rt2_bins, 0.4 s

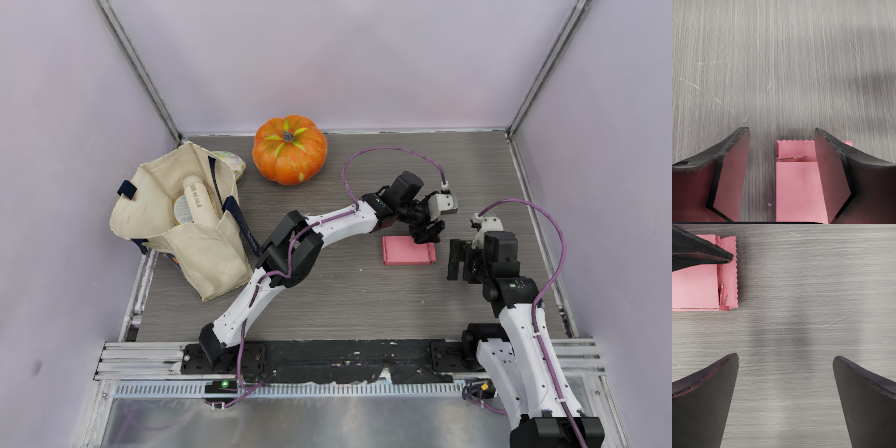R 205 -305 100, 69 -1 -72, -1 -100 0, 78. L 323 -250 73, -1 -88 -48, -100 1 1, 55. Camera -168 12 962, 50 1 -87, -1 -100 -2

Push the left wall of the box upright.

0 128 128 128 128 128 128 109 123 155 131 142 130 184 67
